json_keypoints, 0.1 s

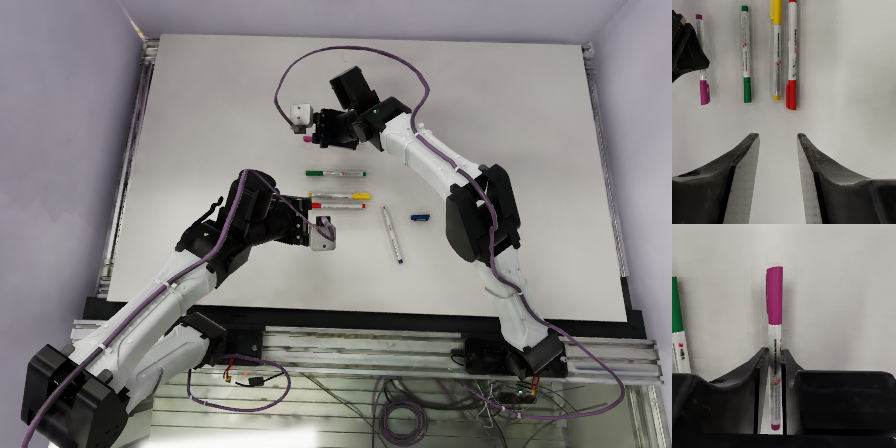R 467 80 41, 23 59 -78, 96 1 29, 9. L 263 138 120, 44 -59 -68, -85 -3 -52, 34. Camera 3 47 880, 29 2 -96, 4 -100 -1
{"right": {"points": [439.1, 9.8, 134.6, 453.0, 80.1, 37.3, 480.8, 80.2, 45.7]}, "left": {"points": [210.3, 208.2, 202.5, 239.7, 137.3, 106.4, 285.5, 138.7, 134.4]}}

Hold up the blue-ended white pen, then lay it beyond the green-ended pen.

{"right": {"points": [442.3, 5.1, 112.6, 459.3, 73.4, 14.9, 478.5, 73.6, 20.4]}, "left": {"points": [213.3, 188.8, 211.8, 241.2, 120.2, 113.6, 290.2, 133.0, 133.7]}}
